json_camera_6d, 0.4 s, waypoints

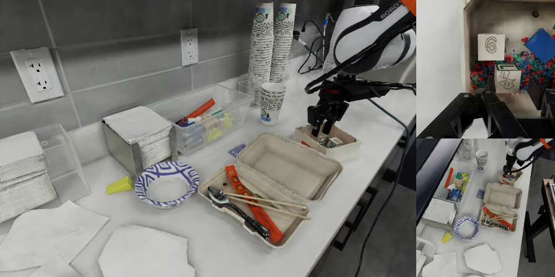R 358 -22 740, -2 85 53, -93 18 -32, 44. Camera 431, 1 -84 -54
{"arm": {"position": [0.358, -0.022, 0.740], "rotation": [0.371, 0.493, -0.787, -0.928, 0.183, -0.323], "gripper": 0.044}}

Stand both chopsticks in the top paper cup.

{"arm": {"position": [0.344, -0.064, 0.679], "rotation": [0.438, 0.507, -0.742, -0.898, 0.219, -0.380], "gripper": 0.043}}
